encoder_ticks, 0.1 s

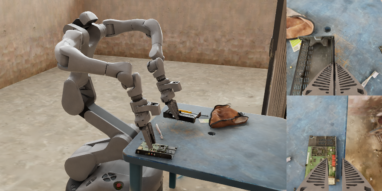R joints 11 -76 -94 -98 121 -54 -36, 538 -374 72, 30 1 -95, 4 -100 0, 41. L joints -29 17 123 -94 -151 6 51, 584 -25 77, 44 -6 -90, -16 -99 -1, 2. Camera 956 -1671 824, -32 88 -34, 94 34 0
2171,1186,982,928,3421,1439,1639,41,1722,2241,3449,977,327,2122,2631,2

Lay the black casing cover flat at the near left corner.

2171,1186,982,928,3421,1439,1639,42,1721,2240,3447,976,324,2122,2630,0
